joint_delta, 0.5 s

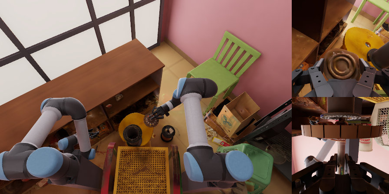R joints -180 3 62 -65 -35 0, 445 -60 326, -57 82 0, -82 -57 1, 15. L joints -176 26 101 -257 -125 10, 352 414 212, 56 -54 -63, -44 -84 32, 65. Camera -123 -17 1588, 51 1 -86, 2 -100 0

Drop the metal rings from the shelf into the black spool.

R500500500500500500485 L501499511486486511460
